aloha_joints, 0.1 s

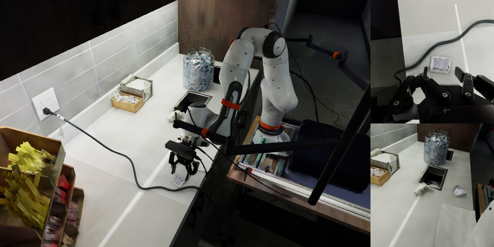R joints 39 18 24 -137 23 174 131, 268 525 22, 2 41 -91, 100 -7 -1, 72. Camera -102 1189 928, 37 -70 -62, -88 -48 2
[0.674, 0.308, 0.425, -2.388, 0.407, 3.037, 2.293, 0.82]

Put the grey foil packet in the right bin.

[0.688, 0.359, 0.411, -2.346, 0.397, 3.046, 2.298, 0.82]
